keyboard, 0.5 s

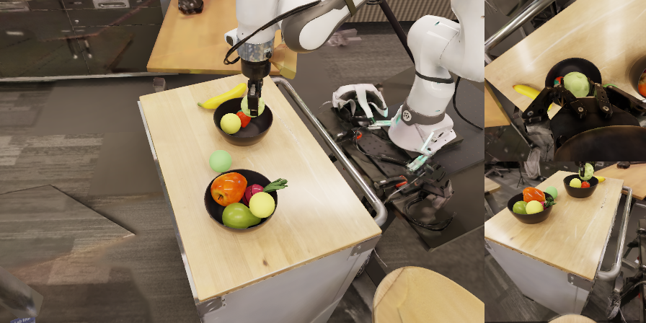R 38 622 740, 3 100 3, -15 4 -99, 54. Camera 728, 0 76 65, 100 0 0

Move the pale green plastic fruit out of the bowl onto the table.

> a2 x40
